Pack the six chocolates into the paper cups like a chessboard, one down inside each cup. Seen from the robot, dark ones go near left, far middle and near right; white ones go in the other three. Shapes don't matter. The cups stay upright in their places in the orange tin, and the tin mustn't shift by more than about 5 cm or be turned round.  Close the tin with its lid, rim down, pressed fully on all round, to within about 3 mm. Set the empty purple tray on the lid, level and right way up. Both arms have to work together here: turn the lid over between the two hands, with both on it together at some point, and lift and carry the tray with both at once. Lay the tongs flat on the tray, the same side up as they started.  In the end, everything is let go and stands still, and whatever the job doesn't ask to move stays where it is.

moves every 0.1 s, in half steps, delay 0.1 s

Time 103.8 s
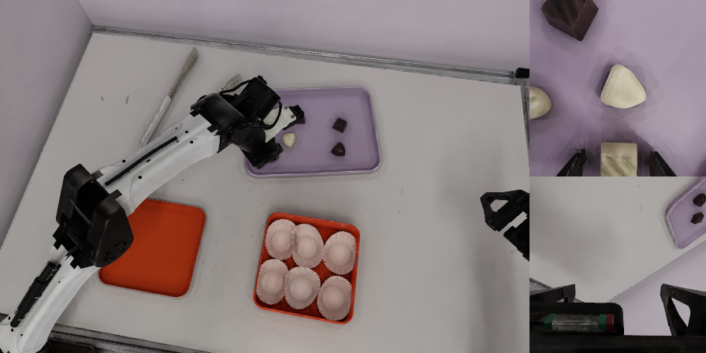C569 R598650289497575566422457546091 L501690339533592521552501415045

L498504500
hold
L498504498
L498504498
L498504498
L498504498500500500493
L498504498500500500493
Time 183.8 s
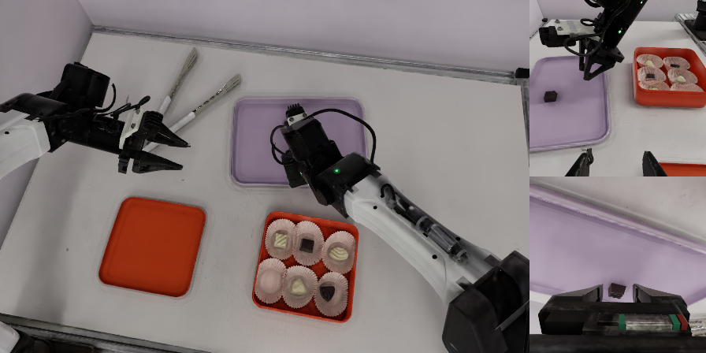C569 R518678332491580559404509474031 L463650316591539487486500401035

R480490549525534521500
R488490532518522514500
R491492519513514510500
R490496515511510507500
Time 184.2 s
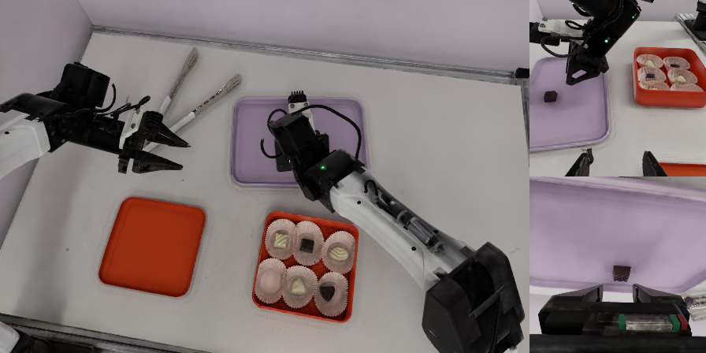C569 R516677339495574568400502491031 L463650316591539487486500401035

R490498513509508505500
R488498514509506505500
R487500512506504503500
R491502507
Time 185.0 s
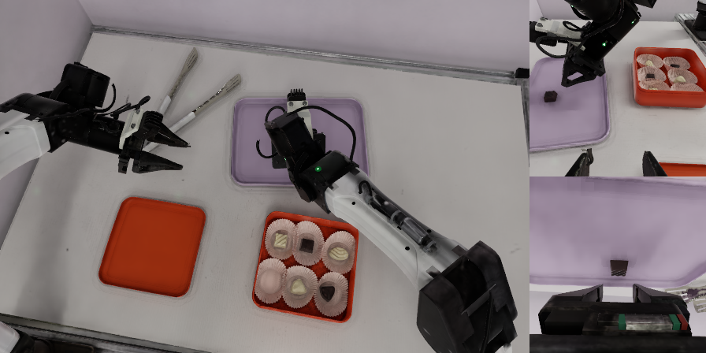C569 R514677341496571571400501494031 L463650316591539487486500401035

hold
R499512510500500500521
R499522522500500500521
R497540537500498500513
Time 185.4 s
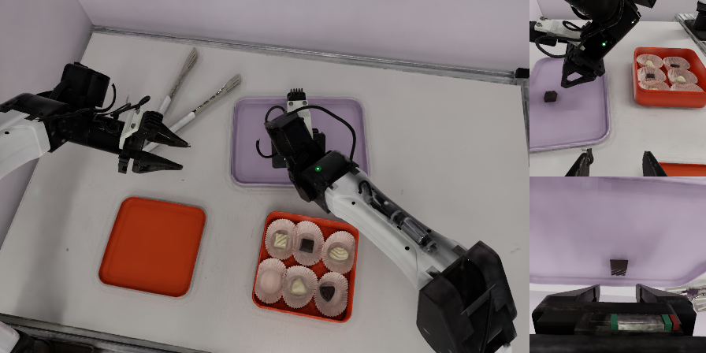C569 R514677341496570571400500494044 L463650316591539487486500401035

R498556547
R504558546
R510552545
R511538535
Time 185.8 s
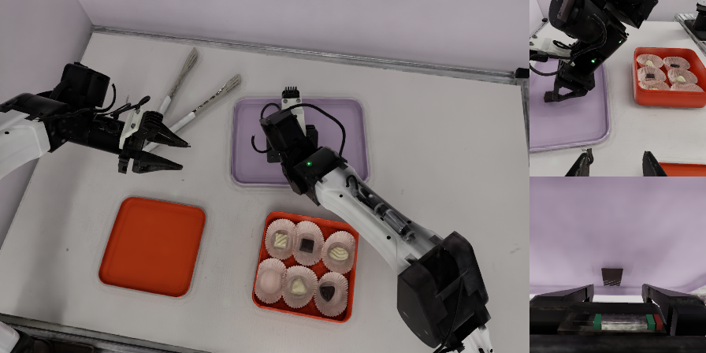C569 R512685348497569572400500495051 L463650316591539487486500401035

R506524527
R504518516496494499500
R505520505494494497500
R508522501491494495500
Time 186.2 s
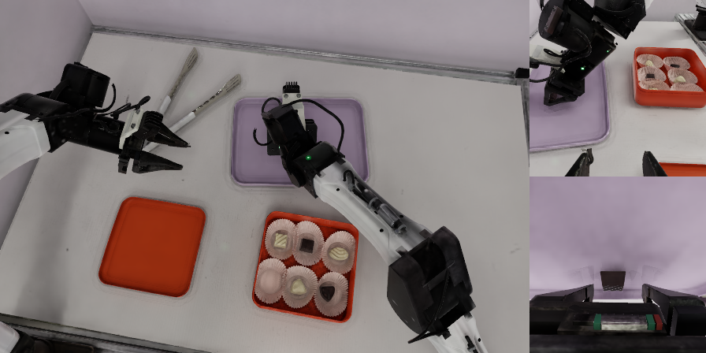C569 R512687353496567574400499496051 L463650316591539487486500401035

R508522501491494495500
R510522499491494495500
R511522494489496495500
R513520494489496495500
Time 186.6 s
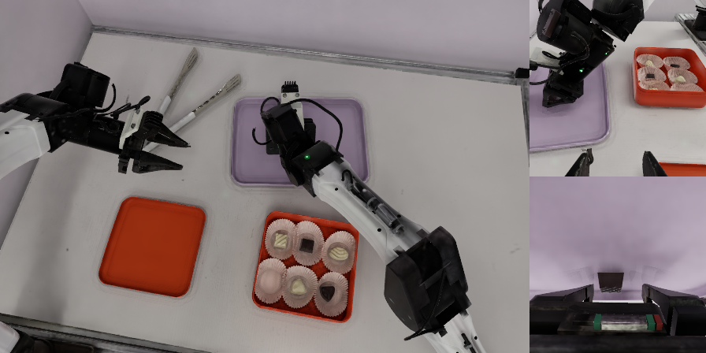C569 R511687354496567574400499495051 L463650316591539487486500401035

R511518494489496495500
R511518494492496497500
R513518494492496497500
R511518494492496497500
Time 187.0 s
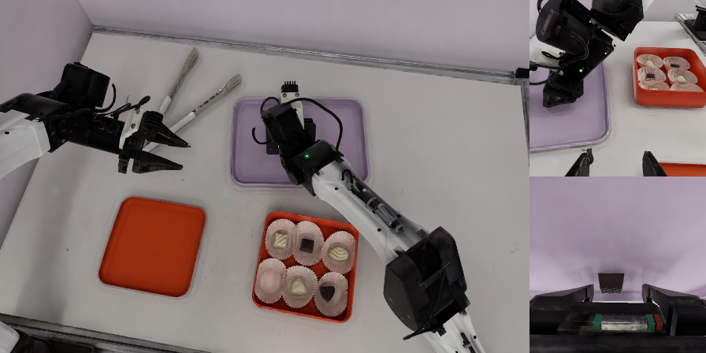C569 R512687354496568573400499495051 L463650316591539487486500401035

R509518493494496497500
R505514493496496497500
R499510492
R497504494
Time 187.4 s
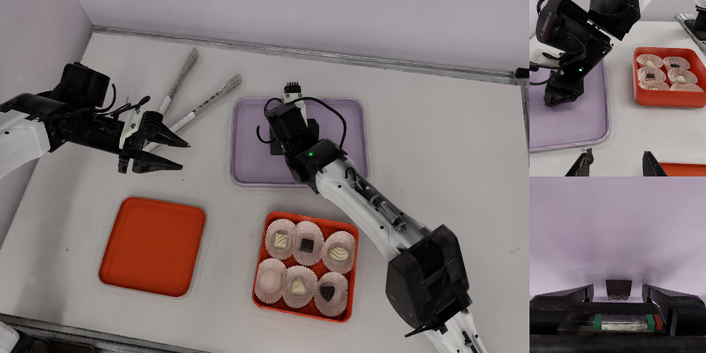C569 R513690353496570571400500494051 L463650316591539487486500401035

hold
hold
R499500496
R499500494
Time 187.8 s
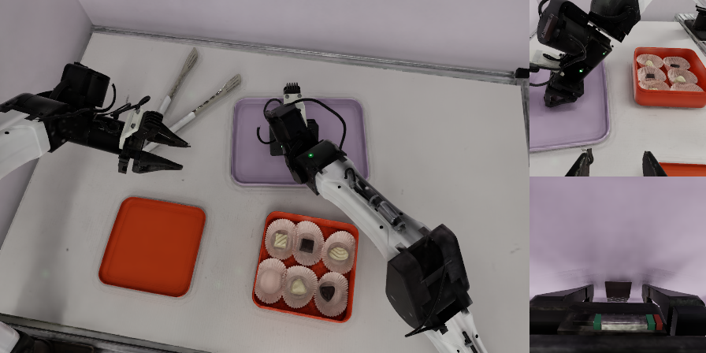C569 R513690354495569572400500493051 L463650316591539487486500401035

R499500494
R499500494
R499500494
R499500494
R499500496
hold
R501500496498502500493
R501500496498502500493
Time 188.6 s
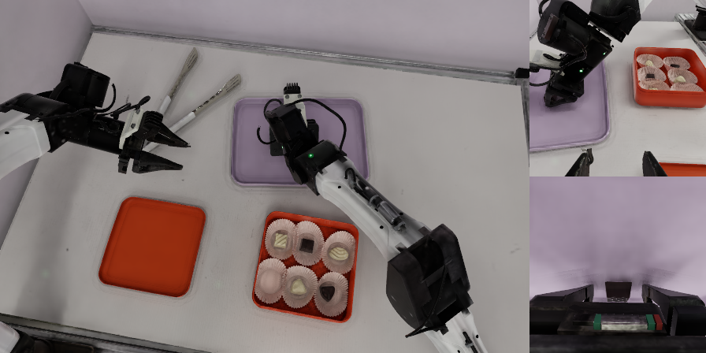C569 R513690353495569572400500493050 L463650316591539487486500401035

R502500498498502500486
R502500500498502498486
R502500500498502500486
R502500502500500500486
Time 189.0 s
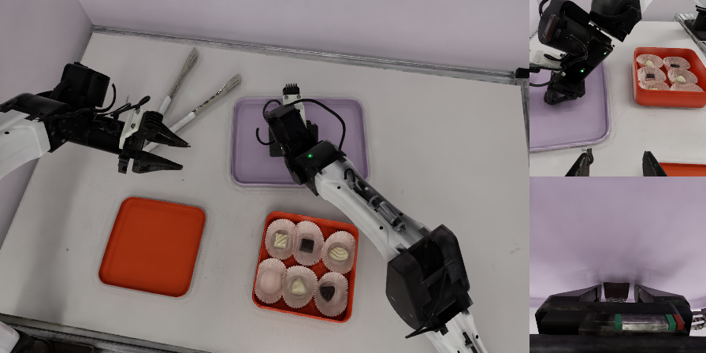C569 R513690353495570571400500493032 L463650316591539487486500401035

R503500506502500500486
R503500506502500500486
R503500506502500500486
R503500506502502500493
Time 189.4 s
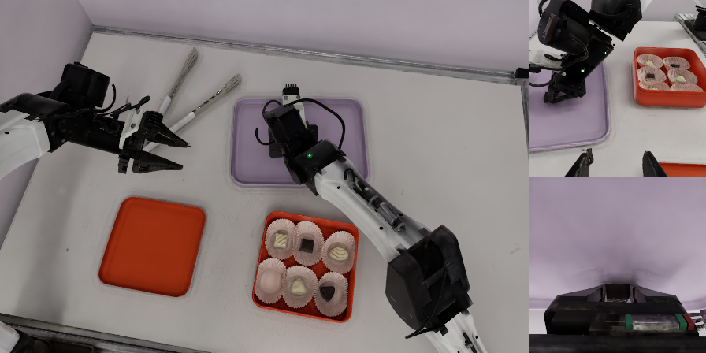C569 R513690352495571570400500493025 L463650316591539487486500401035

R503498506502502500493
R503498506502502500493
R503498506
R501498506
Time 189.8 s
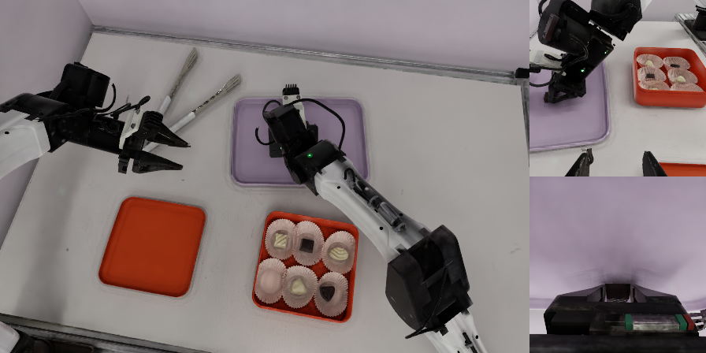C569 R513690352495571570400501493025 L463650316591539487486500401035

R501498506
R501480506
R501464508
R502432484
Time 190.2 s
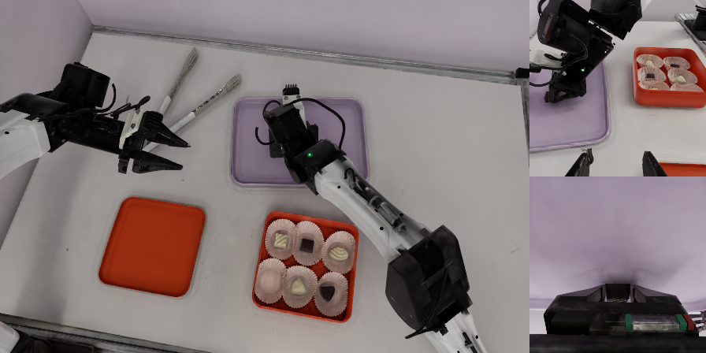C569 R513689352496572569400502493025 L463650316591539487486500401035

R501404462506500503490
R504378423504500503490
R498340397509500507490
R485324385513494510490
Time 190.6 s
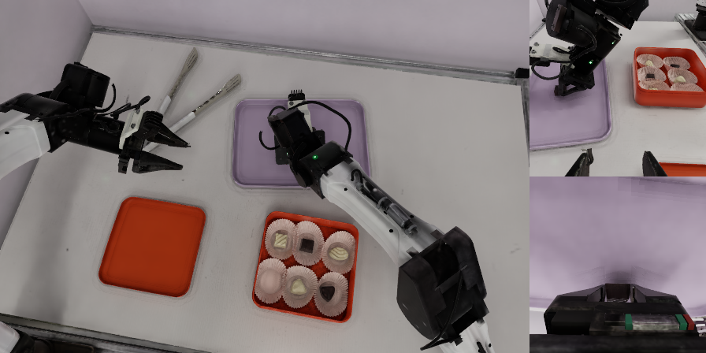C569 R518684342500576565400506493025 L463650316591539487486500401035

R475328376515486510490
R472370365509464507490
R473414356502444502490
R466456351496422497490
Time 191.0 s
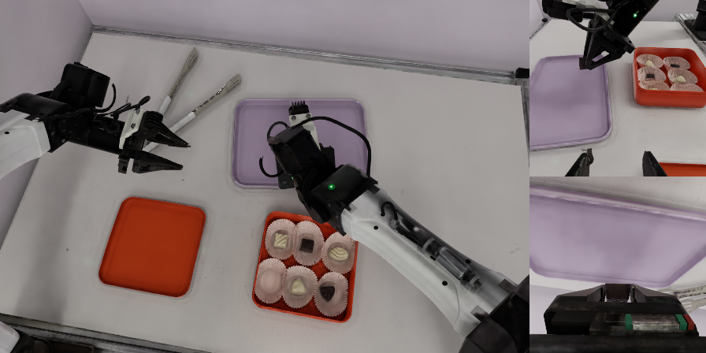C569 R516667323494576565401505484025 L463650316591539487486500401035

R456474353491406495490
R445482350491394495490
R441482345489388495490
R440484337487384496490
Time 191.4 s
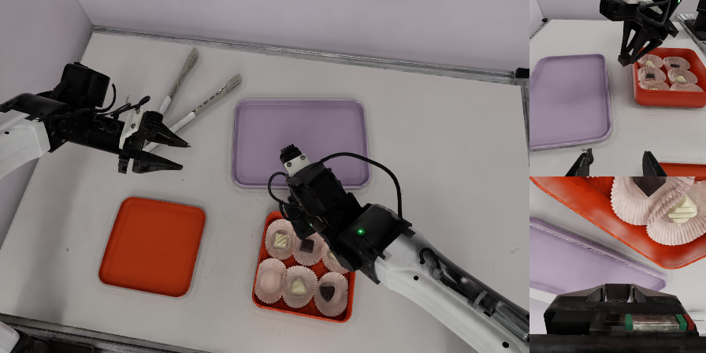C569 R515667298475584548419508443025 L463650316591539487486500401035

R443488330485382494490
R454494337485390494490
R465500343483400494490
R475498374487422496490
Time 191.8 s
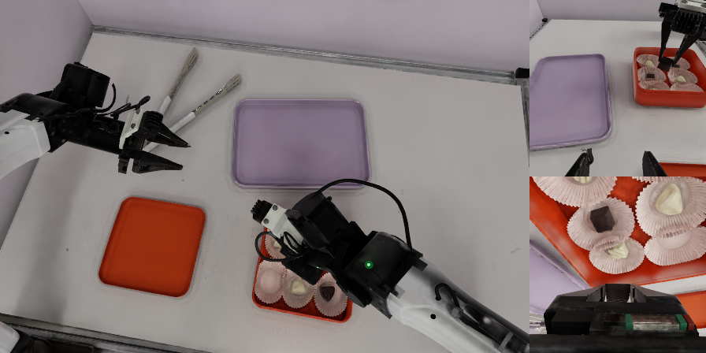C569 R509668278462589524456506410025 L463650316591539487486500401035

R483492403490440499490
R489488435495460505490
R490482457497474506490
R490480469497484510490
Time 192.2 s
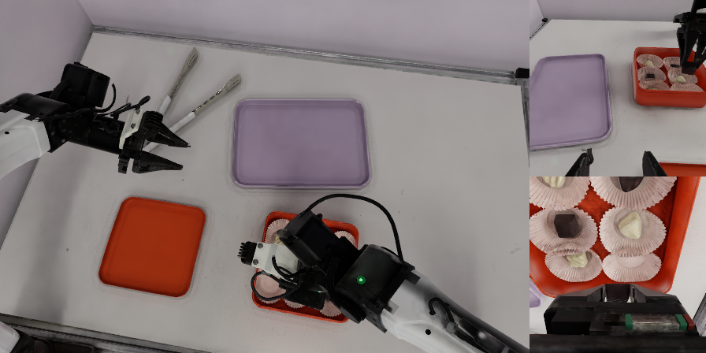C569 R508670269462592513475503403025 L463650316591539487486500401035

R490478473499488510490
R489478477499490510490
R489478477499490510490
R490480483499492510490
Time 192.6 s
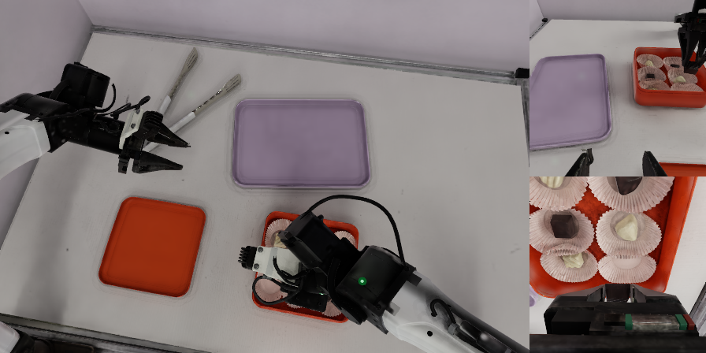C569 R508669267461591511478502402025 L463650316591539487486500401035

R492488487499494508490
R493498493
R496502499
R494502503
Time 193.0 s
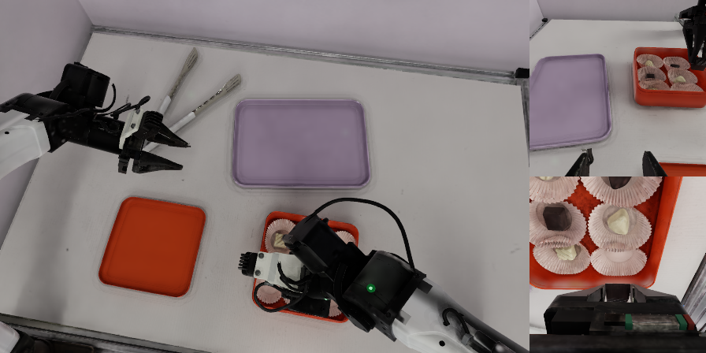C569 R507667265458590509481501402025 L463650316591539487486500401035

R497502504
R497502506
R497502504
R499502504
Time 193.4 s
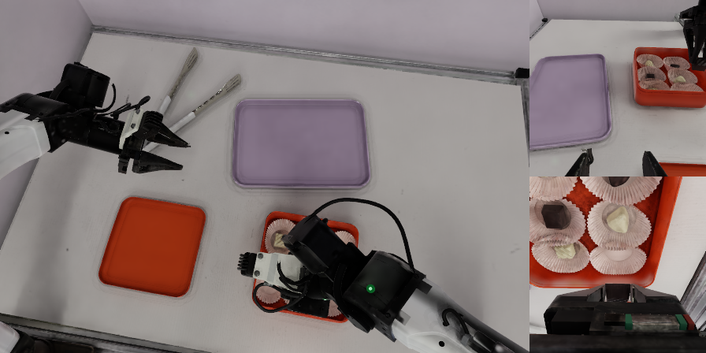C569 R507667265457590509481501402025 L463650316591539487486500401035

R500504502
R500504502
R500504502
R502504502
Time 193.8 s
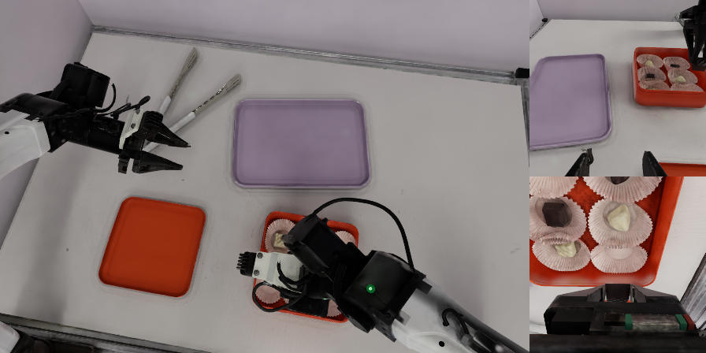C569 R506666265457590509481501402025 L463650316591539487486500401035

R502504502
R496518503499502492490
R490534503496502486490
R480556505495502478490
R475570509494502473490
R478568513497504474490
R485564512497506474490
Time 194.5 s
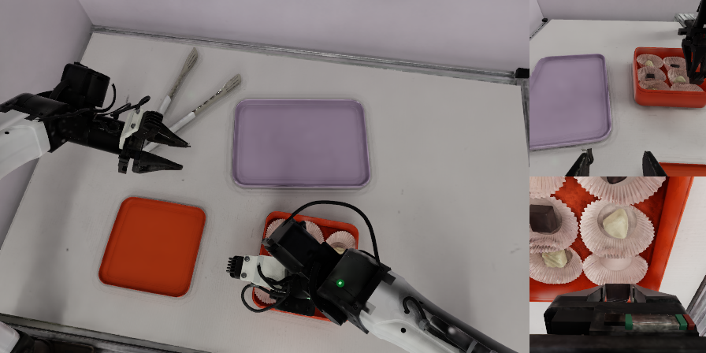C569 R502677265466594506484500401025 L463650316591539487486500401035

R497550510500506482490
R501538510500506488490
R505526507501506494490
R501522508501506496490
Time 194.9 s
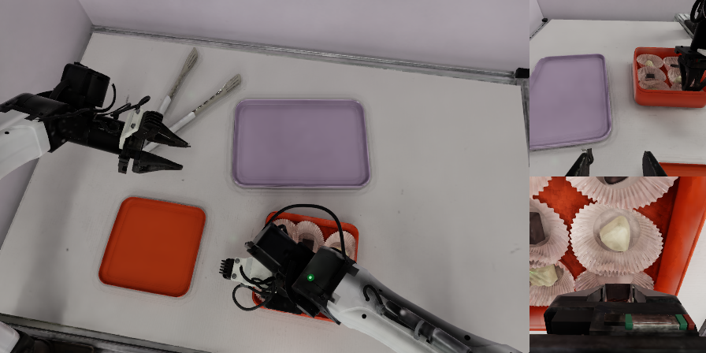C569 R501684266472596505483500401025 L463650316591539487486500401035

R503522506501506496490
R506526503501504494490
R508522501499504494490
R506518501499504494490
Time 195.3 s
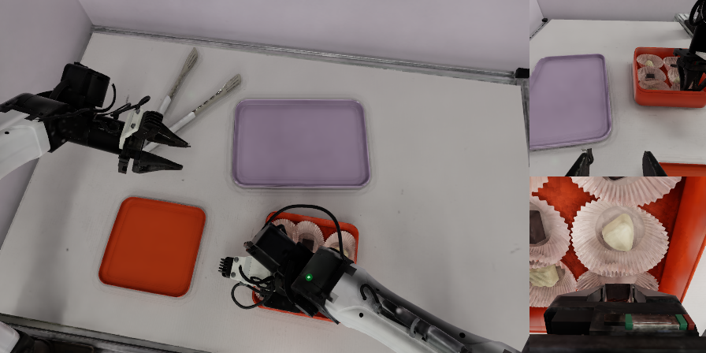C569 R501685266471596506483501402025 L463650316591539487486500401035

R506516501499504494490
R506514501499504494490
R508514501499504496490
R506512501499504496490
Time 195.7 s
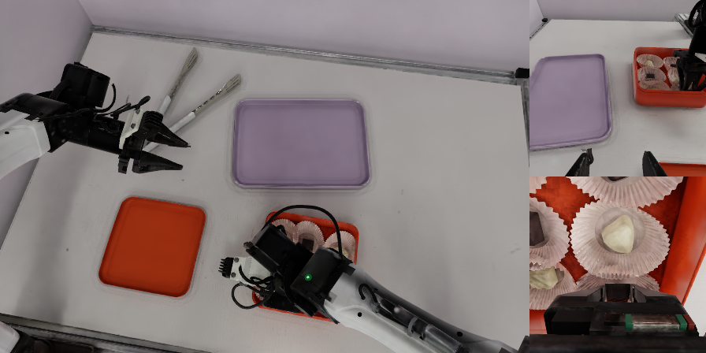C569 R501686266472596506482501402025 L463650316591539487486500401035

R506512501
R506508501
R504504499
hold
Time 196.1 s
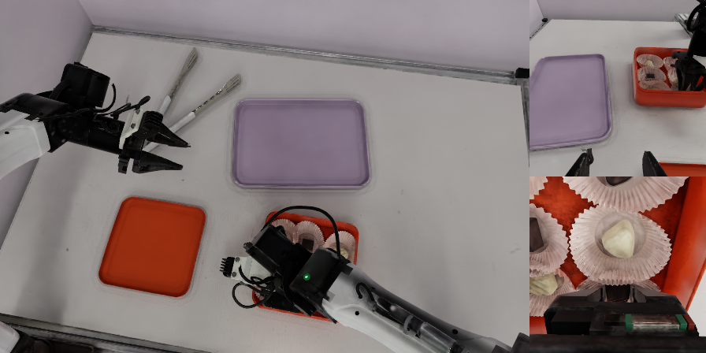C569 R501687266473596506481501402025 L463650316591539487486500401035

hold
R502500500500500500514 L500500500500500500495
R502500500500500498508 L500500500500500500495
R502500498500500500506
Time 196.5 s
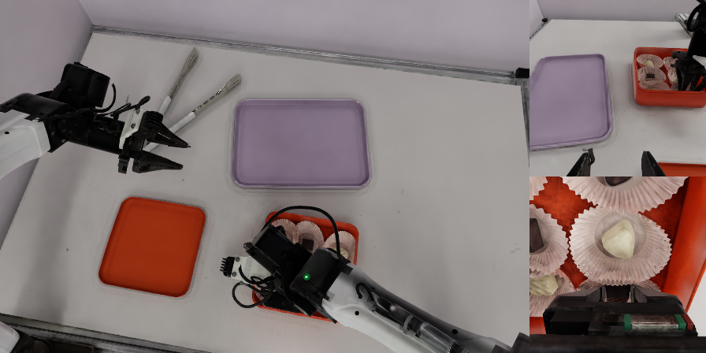C569 R501687267473596506481501402035 L463650316591539487486500401031

hold
hold
hold
R498496500
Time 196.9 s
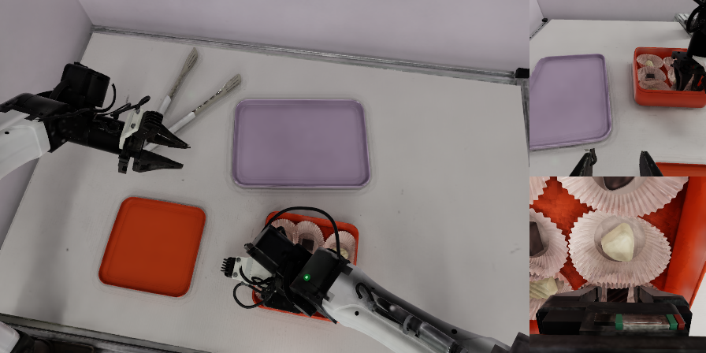C569 R502688266474596506481501402033 L463650316591539487486500401031

R498474500
R498454500
R510408499 L496506497501500510500
R518362498 L489514493503500520500
R543328502503504506500 L478528489508502543500
R565316503505508507500 L468538486513502565500
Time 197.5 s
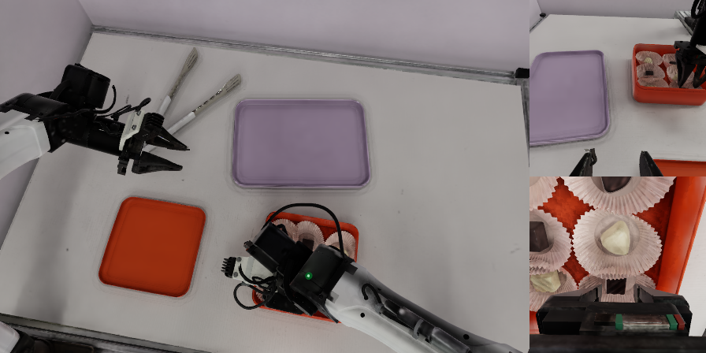C569 R503680266475597505481500402033 L462652316590542487486498401031

R611348515505520507500 L460544485519502580500
R643386525501528508500 L454552476518504588500
R657414529501532508500 L450552470518506592500
R661432525499534508500 L444546475521504594500
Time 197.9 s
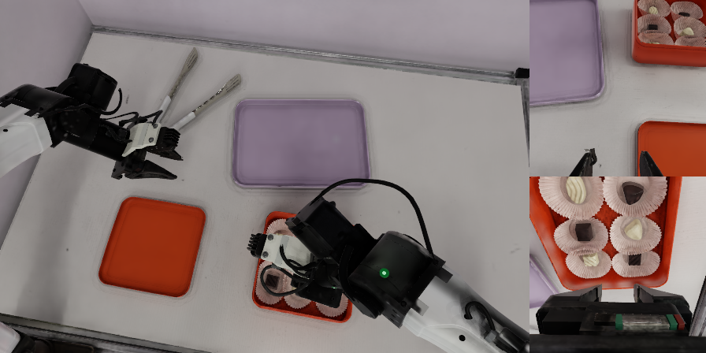C569 R521656272470594515465504406033 L457661312567574488485497401031

R652434522499530510500 L439542482523504594500
R646432521500530512500 L437540484523502596500
R632438519502524512500 L438534488522500590500
R614446511499520510500 L441528494521498582500
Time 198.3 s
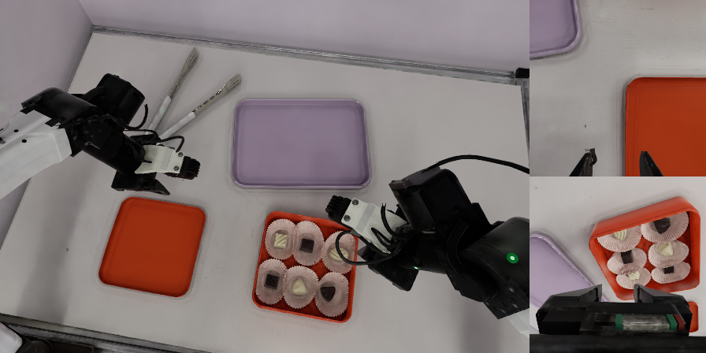C569 R542647278470593523448504415033 L452668309535593492481498402031

R579460500499510508500 L448520501517496566500
R550470495497504508500 L456516506513496551500
R521474493499498508500 L469510510509496535500
R507474493501494508500 L479508509505496524500
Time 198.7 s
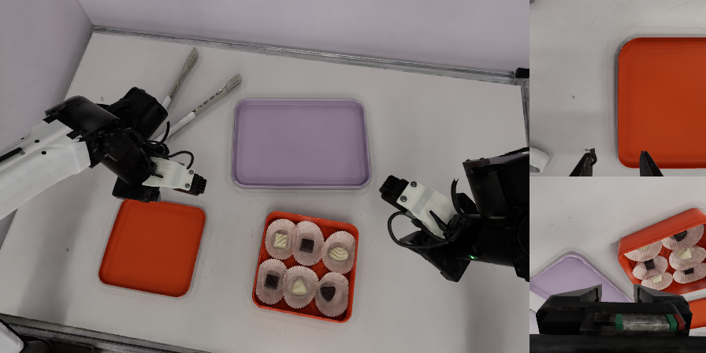C569 R556643280471592525438502421033 L446671307508600498481500402031

R499474494503494506500 L487502508504498516500
R497472494505494505500 L493500507504498512500
R497472496505496505500 L497500504503500510500
R497472496505496505500 L499500504503500508500
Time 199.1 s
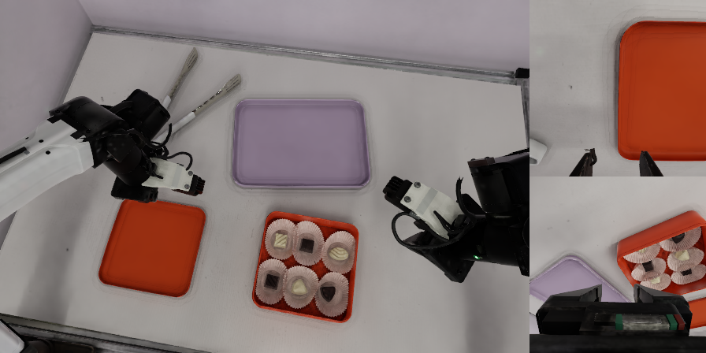C569 R556643279470592524439501421033 L444671308503600500482500402031

R498474498505496505500 L498500502501500508500
R500482498504498503500
R500492500
R500502500
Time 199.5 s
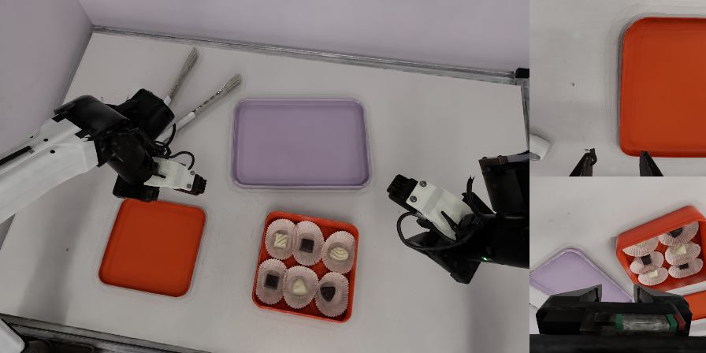C569 R556640279467591526440501420033 L444671308500600500483500402031

R500504500
R500504502
R500504502
R500504502
R500504502
R500504502
R500504502
R500504502
R500504502
R500504502 L502516500
R500504502 L502532500
R500504502 L502556500
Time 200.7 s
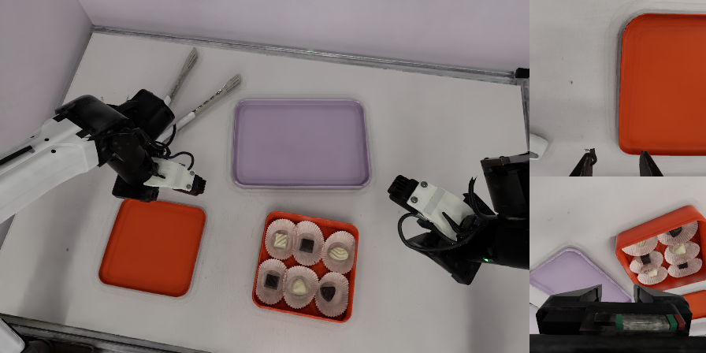C569 R556640279467591526440501420033 L444671308499600500483500402031

R500504502 L501580496
L499590496
L502584500
L504568503
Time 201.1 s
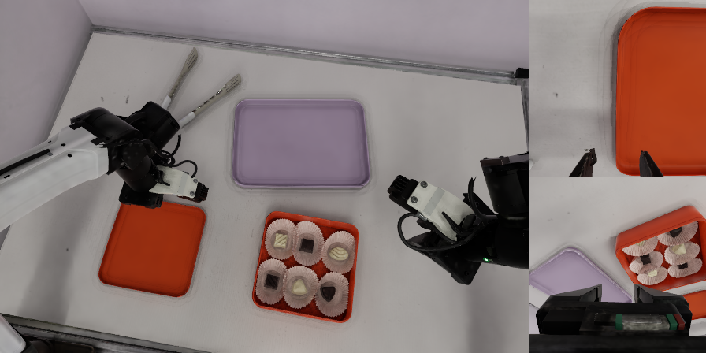C569 R556640279467591526440501420033 L444681307498600499482498402031

L504556503
L502546502
L500540500
L497532496
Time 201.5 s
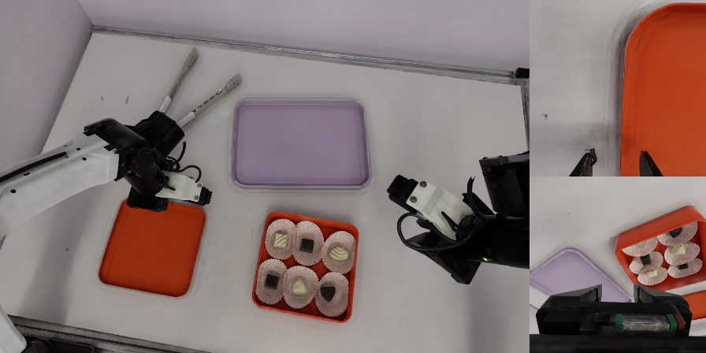C569 R556640279467591526440501420033 L444687308499600500482500402031

L497528494
L495524493
L495520493
L495520491
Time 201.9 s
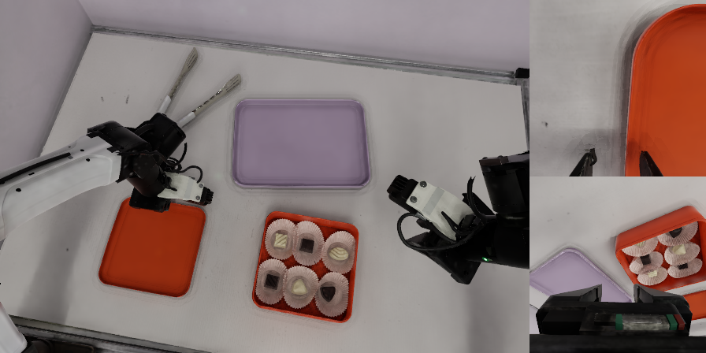C569 R556640279467591526440501420033 L445689309500600501482501402031

L495518491
L492518489
L495514491
L497508494
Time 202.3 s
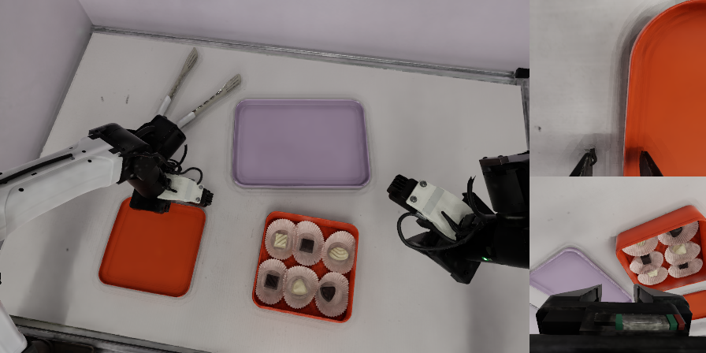C569 R556640279467591526440501420033 L444691308499600500482500402031

L500504498
L500504498
L500504498
L500504498
hold
L500504498
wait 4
R494494497502494498528 L500504498500500498469
R485488496504490497528 L500504498500500498469
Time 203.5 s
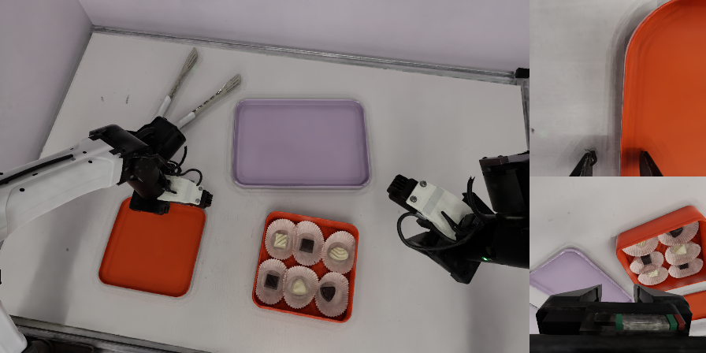C569 R556640279467591526440501420037 L444691307499600499482499402023

R462470491511478494518 L501504504504500499484
R442450486517466492500 L499498504
R419428483523454489500 L499498504
R415416481527448488500 L499500504
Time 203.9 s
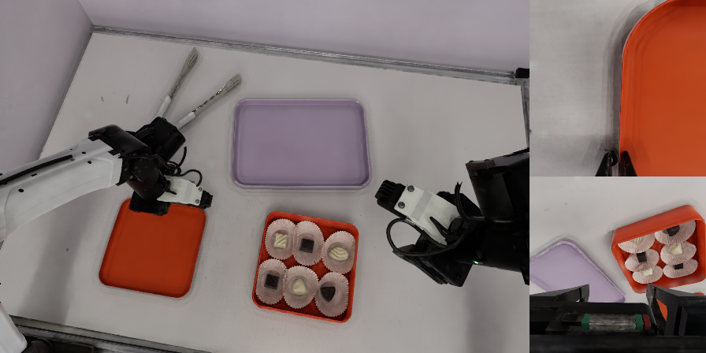C569 R549636278466590527451508413060 L444691307500600499482499402002

R416418479526446484500 L499478504
R420424474526446482500 L499458504
R422426472526444480500 L503408504502502498498
R424428472528442480500 L507358507501502496498
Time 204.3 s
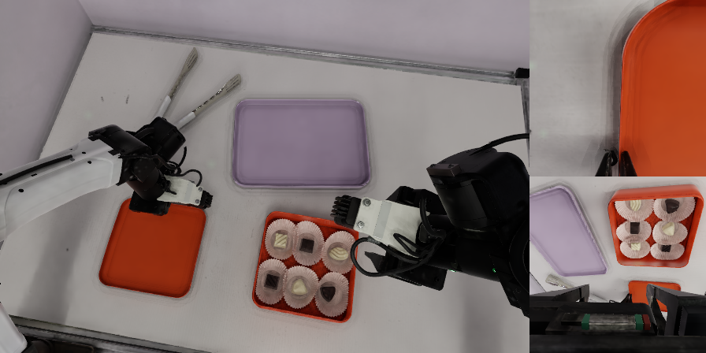C569 R535625277463588530473521406060 L444690307499600499483499402002

R428436473528440480500 L538318509499504480499
R434446473530436480500 L563298506495508464498
R440462476530432480500 L598322491487512445499
R444472477530430480500 L622352478477518432498
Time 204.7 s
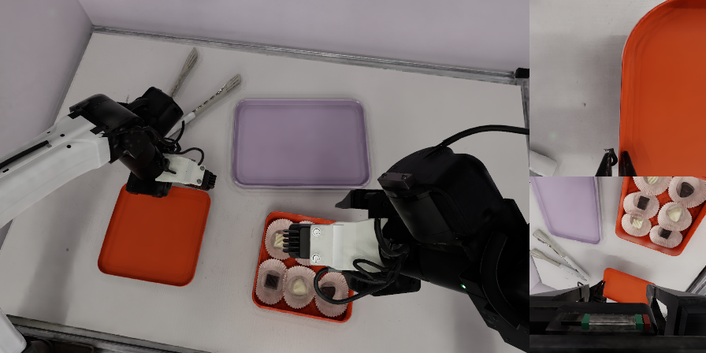C569 R520615274459586531506537407060 L453668312512599500482502402002

R449478481530428482500 L641384471469524421499
R451482482530426482500 L659404470466526416498
R453488482530424484500 L670416473466528410499
R453492480528420486500 L676410476467528406498
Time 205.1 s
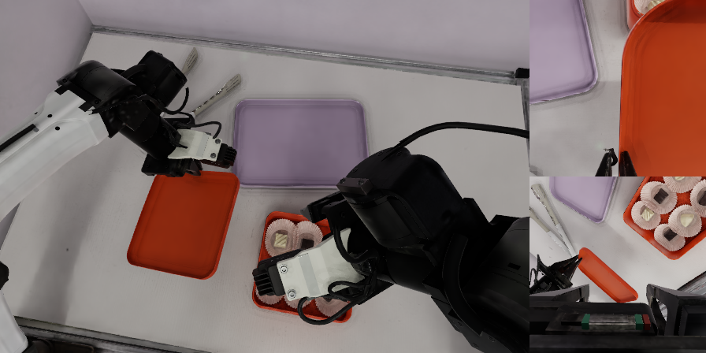C569 R513614274457585530534546418060 L471658311540591488475498403002

R453496478526418486500 L665400484474524409499
R453496478527418488500 L654392491480522410498
R457496478523424491500 L618400492484516427498
R462496475519432493500 L588408494488512441499
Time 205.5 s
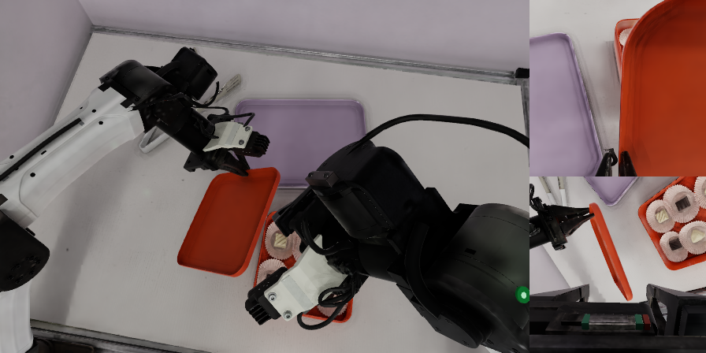C569 R506616274454585525565551444060 L495653309569566470464495407002

R470492474514446496500 L554420497494508458498
R478490475510458499500 L532428498498506468498
R486488474506470499500 L520436499501504476499
R491486475502480502500 L516442498501504480498
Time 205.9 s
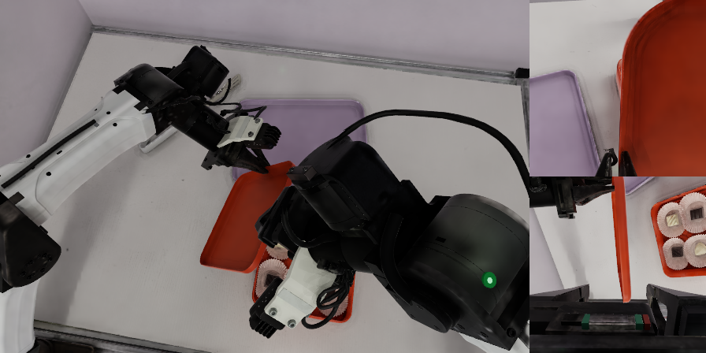C569 R503617273452585521576552461060 L500649309576557467462496407002

R485498480500486502500 L512446498502504484498
R478512483498488502500 L510448497502504486498
R468530488498490502500 L508452497502504486499
R461544493498492502500 L504464497501502490498
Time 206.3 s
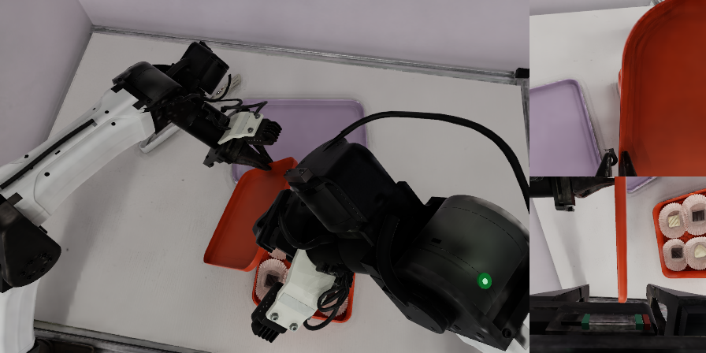C569 R502618273452586520578552463060 L502646310578554467461499408002

R459538495501492504500 L499478496
R460524499503494508500 L498484498
R470506500503494508500 L498486500
R478498499501496508500 L498488502
